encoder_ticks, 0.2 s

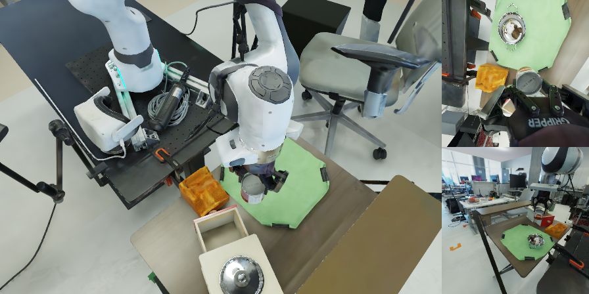R joints 11 24 -12 -126 11 149 61, 556 -12 151, 1 2 -100, 94 35 2, 66. Camera 760 -299 810, -43 37 -82, 65 76 0
2178,2318,1907,612,2176,3749,2740,66

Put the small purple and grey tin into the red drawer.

2162,2278,1892,610,2130,3709,2650,26
